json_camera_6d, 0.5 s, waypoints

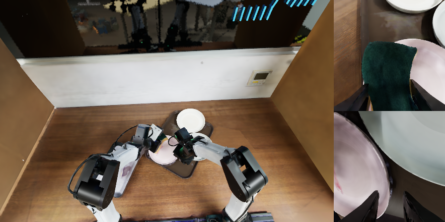R 65 254 897, -25 48 84, 77 62 -13, 29. L -54 168 920, 42 3 91, 81 44 -39, 46. Camera 889, -1 -65 -76
{"right": {"position": [0.065, 0.254, 0.897], "rotation": [0.586, -0.619, 0.523, 0.772, 0.624, -0.126], "gripper": 0.029}, "left": {"position": [-0.054, 0.168, 0.920], "rotation": [0.410, -0.898, -0.161, 0.810, 0.439, -0.389], "gripper": 0.046}}

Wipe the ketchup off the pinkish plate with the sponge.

{"right": {"position": [0.060, 0.260, 0.909], "rotation": [0.586, -0.620, 0.521, 0.772, 0.623, -0.127], "gripper": 0.030}, "left": {"position": [-0.054, 0.168, 0.920], "rotation": [0.407, -0.899, -0.161, 0.812, 0.437, -0.387], "gripper": 0.004}}
